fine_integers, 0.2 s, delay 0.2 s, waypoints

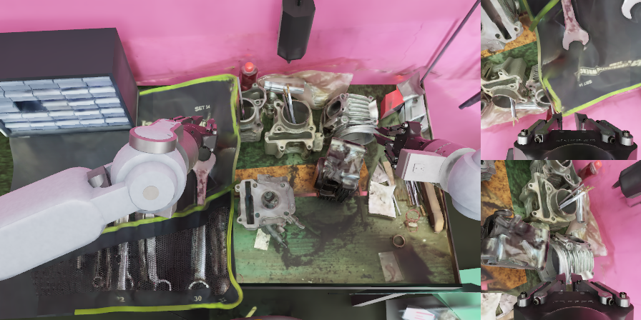R 478 -262 148, 66 16 -73, 75 -20 63, 8. L 506 82 203, 65 -23 -72, 34 94 0, 20. Camera 114 51 918, 39 -3 -92, -9 -100 0
47826,-26229,14777,19981,17366,9257,843,50594,8247,20286,4120,23504,-1613,1957

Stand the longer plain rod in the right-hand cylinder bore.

44789,-30527,11248,25819,9805,10399,924,50572,8205,20209,4131,23423,-1636,1992
